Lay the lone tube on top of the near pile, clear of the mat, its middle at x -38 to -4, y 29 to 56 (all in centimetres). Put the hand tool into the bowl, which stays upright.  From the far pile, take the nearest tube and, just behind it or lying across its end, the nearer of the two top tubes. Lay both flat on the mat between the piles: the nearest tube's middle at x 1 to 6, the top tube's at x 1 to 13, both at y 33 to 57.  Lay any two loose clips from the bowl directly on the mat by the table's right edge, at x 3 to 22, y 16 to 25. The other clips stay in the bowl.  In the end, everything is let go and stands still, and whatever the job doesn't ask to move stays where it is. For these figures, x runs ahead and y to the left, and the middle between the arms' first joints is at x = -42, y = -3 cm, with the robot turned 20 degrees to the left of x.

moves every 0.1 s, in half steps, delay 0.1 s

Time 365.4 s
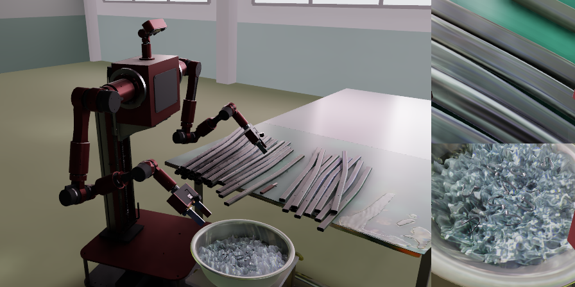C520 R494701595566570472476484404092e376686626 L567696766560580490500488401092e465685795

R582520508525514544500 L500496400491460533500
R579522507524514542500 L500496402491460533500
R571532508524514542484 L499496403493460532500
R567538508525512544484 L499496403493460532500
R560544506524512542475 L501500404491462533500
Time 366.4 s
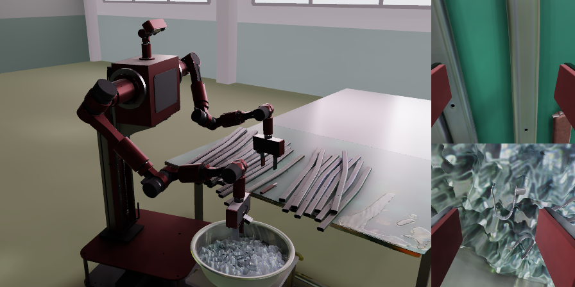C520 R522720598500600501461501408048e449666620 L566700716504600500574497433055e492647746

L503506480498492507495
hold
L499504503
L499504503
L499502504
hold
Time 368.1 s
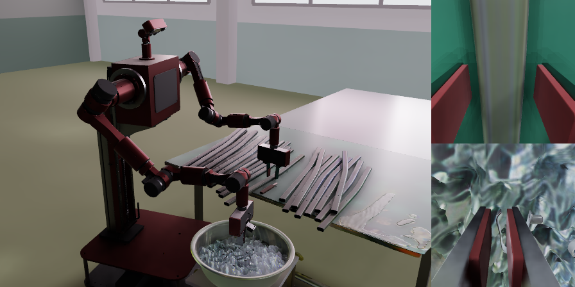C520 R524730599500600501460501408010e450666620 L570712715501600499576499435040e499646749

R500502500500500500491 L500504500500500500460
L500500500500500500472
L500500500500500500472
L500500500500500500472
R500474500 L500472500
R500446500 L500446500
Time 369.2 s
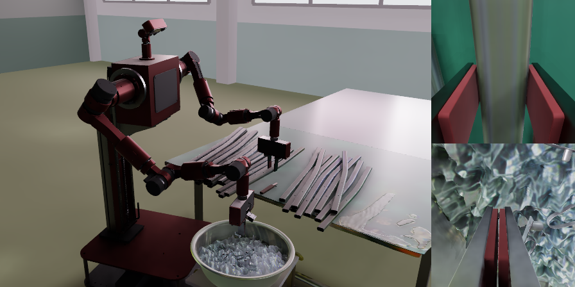C520 R524718598500600501459501409001e452664620 L569701716500600500576500435028e499643748

hold
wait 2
R505476515 L496498518
R509454531500496500500 L492496537
R514438557499492498500 L487498545500496500490
R520428578499492498500 L484498550
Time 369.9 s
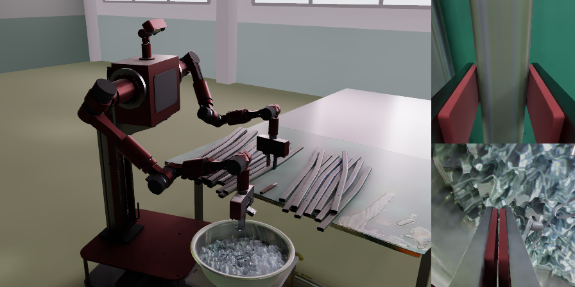C520 R525710605500600501463501407001e454662624 L568700722501600500577499436028e497646749

R526450599499492498500 L483498553
R529474613499490498500 L485498557501496502490
R527492620502490499500 L485500559
R529502619502492499500 L485500559500496500490
R529504619499492498500 L483502557
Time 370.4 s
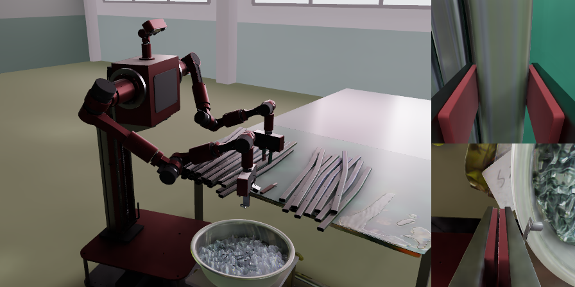C520 R532703635501600501470502405001e459657639 L564699737500600499578500438029e493653752

R529502621499490498500 L483502557
R529504621501490497500 L483502559502496499490
R529502619501490497500 L485502559
R528502618500490500500 L485502557500496500490
R528502618500492500500 L485502557
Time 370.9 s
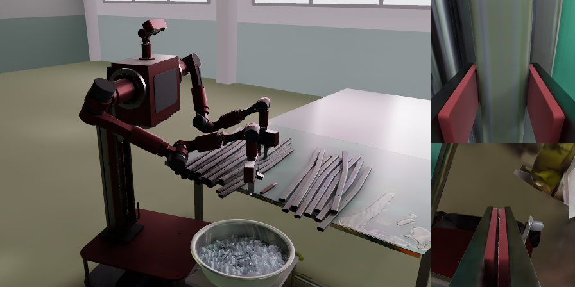C520 R540704667502600502478502402001e463649655 L560699753501600500580499440029e489659756

R523504598499492498500 L485502557
R517506577499494498500 L486502554501496502490
R514512555 L488510538
R511518541 L493514526
R509522535 L495516517
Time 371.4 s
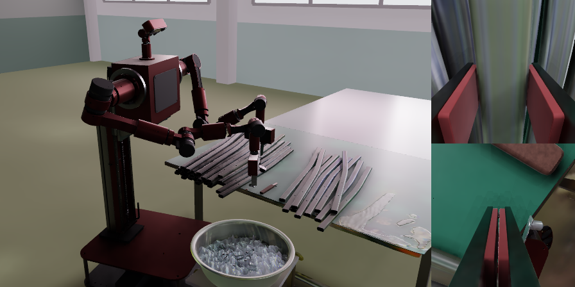C520 R545707686503600501482501402001e468639663 L556701765500600500581500442029e488664761

R507522531 L497518510
R504518518 L499516504
R502516506 L501512502
R501510502500500500514 L500506500500500500514
R500500500500500500509 L498502501500500500510
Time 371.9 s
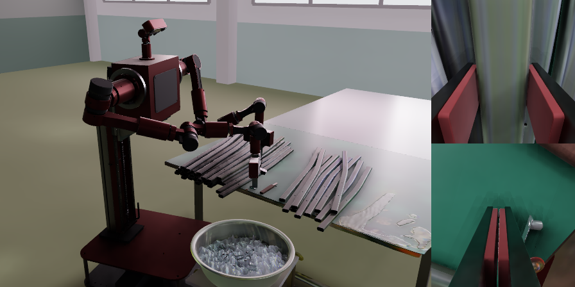C520 R546712691503600501482501402010e470634664 L556704766500600500581500442035e487665762

hold
hold
hold
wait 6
R502476499 L502472499
R504450499 L502446499
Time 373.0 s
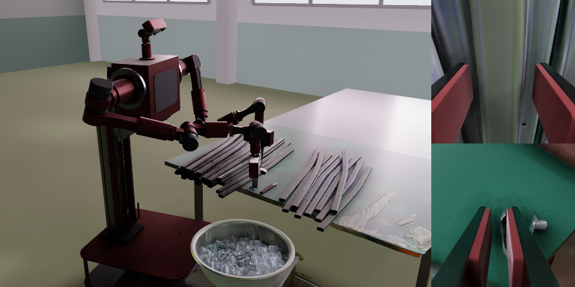C520 R546710690502600501482501402010e469635664 L556702766500600500581501442039e489664762

R511458494502480495505 L545454488499496496500
R516474490504462488505 L586472479495492493500
R517488488505456485510 L608488475495492491500
R517496489505452485509 L616500475495490491500
R519498487505452485510 L618502474495490491500
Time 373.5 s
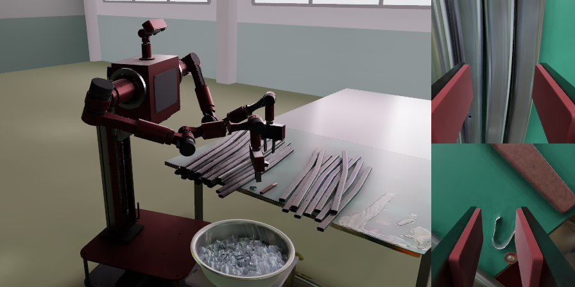C520 R550702689512599507517505402023e467640662 L578696761505600497585494448039e503655763

R520498486505450485508 L618502474495492491500
R522500484505450485510 L618504474495490491500
R522500484505450483509 L618506474497490491500
R520498486505454485509e496512484 L611514477497492491500
R519498487506456487508e502504482 L603518479495492491500
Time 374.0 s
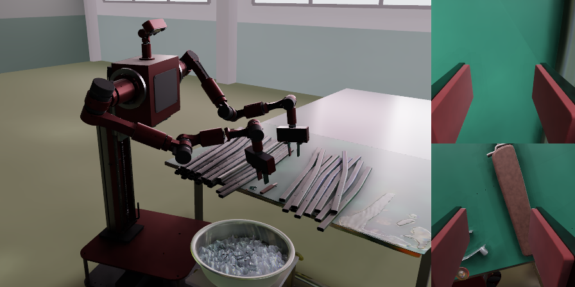C520 R557701685520596520562503422045e465646656 L609699753514599494588485455039e522643769

R514500491505466490506 L578516486495494493500
R512500491503476490500 L554512491498496494500
R507500495501486496500 L528506496
L508498499
hold
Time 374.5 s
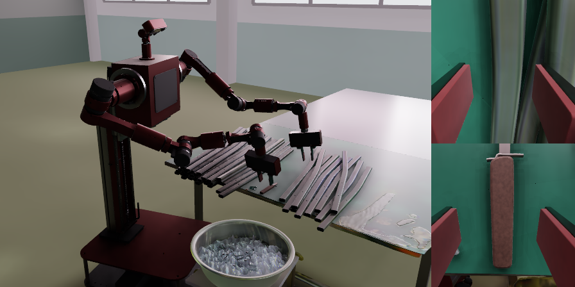C520 R559702683521594526577500436050e466646653 L621702750518598492589480459038e532633775

hold
hold
R503510503500500500495 L505512507
R506520504500500500495 L509522512
R507522506500500500492 L511526513
R508522505500500500493 L513524512499500498500
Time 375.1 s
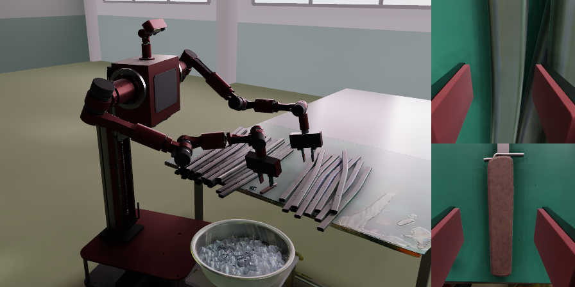C520 R560705684521594526577500436042e466645653 L623706752518598492589480459038e533633776

R506518504 L511522513
R503512503 L509522512
R503512501 L505518507
R503512501 L503516501
R501510502 L498508501
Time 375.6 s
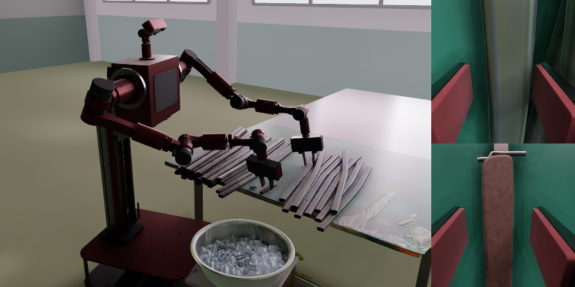C520 R561709685521594526577500436041e467644653 L625712754519598492589480459038e534632779

R500508500 L493502505e488526502
R500510500 L495500504e490522502
R500510500 L494502502
R500504500500498500460 L496500501499500498461
R500500500500498500460 L498502501500500500461
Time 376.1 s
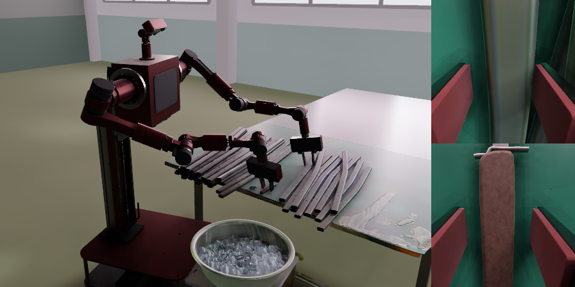C520 R561711685521594526577500436021e467644653 L625711755520598491589478459029e534635780

R500502500500500500480 L497502499500500500471
R500502500500500500480 L500498500500500500471
R500500500500500500480 L500502500500500500471
R497482497 L498484501
R493464494 L492472503
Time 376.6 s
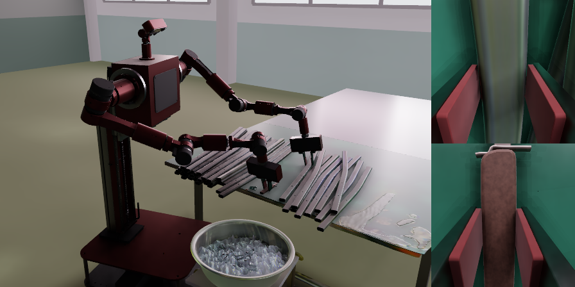C520 R560710685521594526577501437021e467644653 L624711756519598492589479459029e533636779

R493454492 L492486501
R493450492 L500496500
R495458493e498496513
R496466495e499494515
R497482499
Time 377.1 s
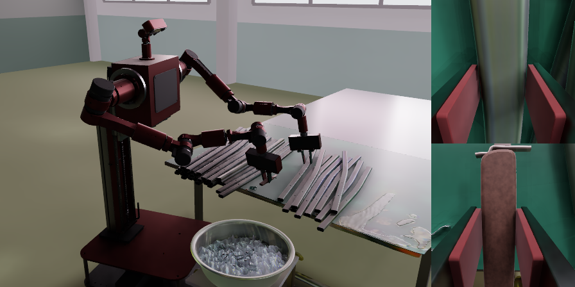C520 R559698682521594526577500436021e467645654 L622709756519598492589479459029e531638779

hold
hold
hold
R490502472502512499490 L491500510
R481504443501522497490 L482500521
R470510413501532497490 L479502525
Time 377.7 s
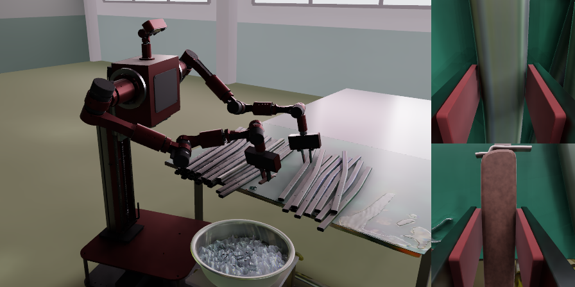C520 R557697677525594525572500431021e463650654 L621708758520598492589479459029e529641779

R461512393501542497490 L479502525500498500490
R457518382501544497490 L474502529
R457518382501544496490 L472502534
R458520379501546496490 L472502534
R458522379501546497490 L474500533501498502490
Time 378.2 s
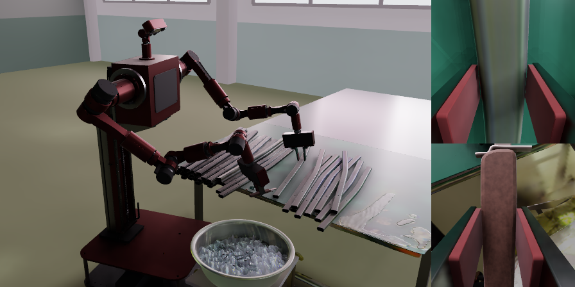C520 R547701646536592514537499407021e450665649 L615708766520598492589478460029e523649779

R456520380501546497490 L474502533
R456520380501546496490 L474502533
R456520380501544496490 L477504525
R457520382503544497490 L482506520500498500490
R466534402501536497490 L487508516
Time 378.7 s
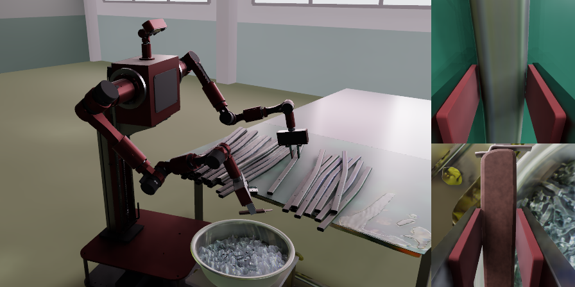C520 R535706613542591498494501400021e439673643 L609708774519598492590479462029e519655780

R472548423499526498490 L490510512
R479562448500512500490e465522474 L494510507
R488572466e467520474 L497508503
R490562474 L501508502
R494544483 L500510500
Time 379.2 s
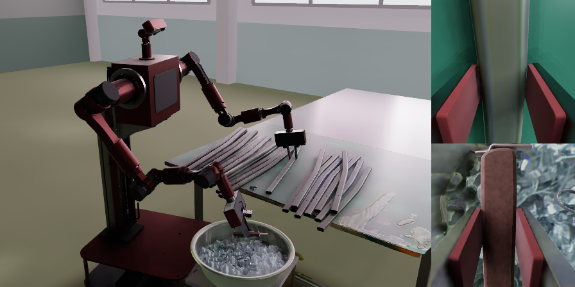C520 R530722599542591493483500402021e432678638 L607711775519598492591479463029e517657781

R496530495 L500504500500502500514
R497522499 L500500500500500500509
R500510500500500500514
R502502499499500498514
R500500500499500498505
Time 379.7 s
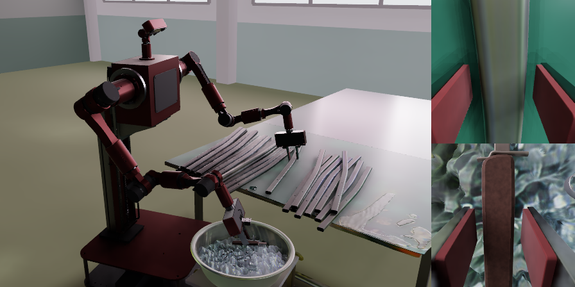C520 R530726598542590493482500402036e430679637 L607711775519598492590479463039e517657781

hold
hold
hold
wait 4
R499472498 L500482500
R497446497 L499460498
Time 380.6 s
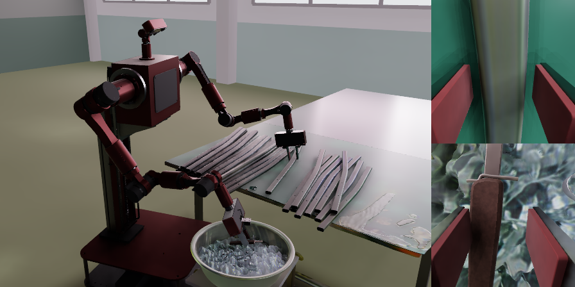C520 R529725598542590493482500402035e430679636 L607710776519598492590479463039e517656780

R486456490496478506500 L502458482
R476474486491456512500 L505464466499502498500
R469486479492450514500 L509468448499502496500
R466494476490448514500 L511472432498502494500
R463496473490446514500 L511478419498502494500
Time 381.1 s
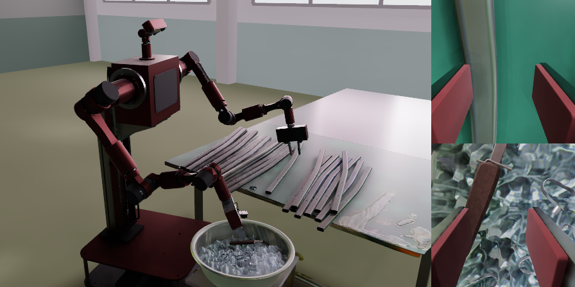C520 R523717594534594501521494402035e432678625 L609700765522597491589477462039e518652775

R463498475490446514500 L510486416498502494500
R465498474490446512500 L512488415496502495500
R463500475490446514500 L512488417496502495500
R463502475488448515500 L512488417
R465502474488446513500 L512490415498502494500
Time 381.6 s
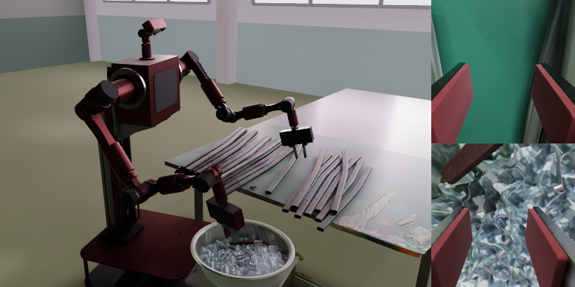C520 R513717589519598506569491428035e431676610 L612697743525596489588472462038e518646767

R463504475490446514505 L513496419498502494509
R463506475490446514505 L510506424499502496509
R466508476490448514506 L510508435498502494510
R466510476490450514505 L508510442498502494509
R473508480491462510500 L506510453499502496510
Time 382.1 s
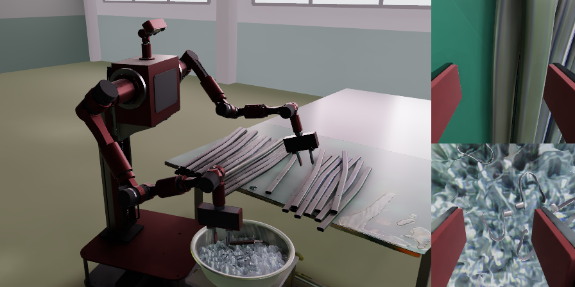C520 R503719583503600503597497474044e430673599 L615699723530594486586467461055e520639762

R482506485494472507500 L504510464499500498508
R492502495497486503500e496494482 L502506482
L502500495
hold
hold
